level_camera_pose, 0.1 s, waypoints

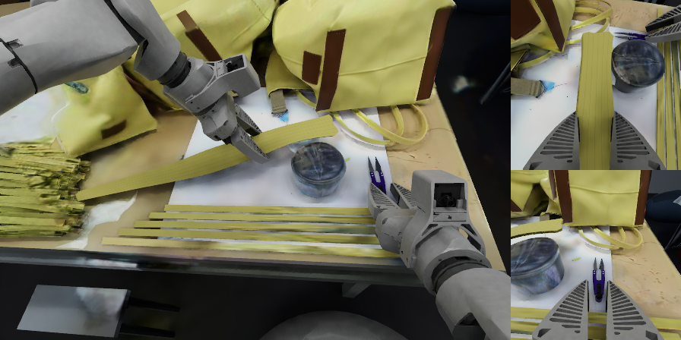R 186 480 246, 3 63 78, 100 1 -5, 31. L -50 461 361, 42 90 6, 14 0 -99, 59. Camera 512, -11 83 54, 99 13 0
R546620311503563578600501495031 L487615340542590506514500401059

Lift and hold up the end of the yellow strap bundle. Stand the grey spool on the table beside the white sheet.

R544611310494560579600503505049 L486608341542591506514500401018
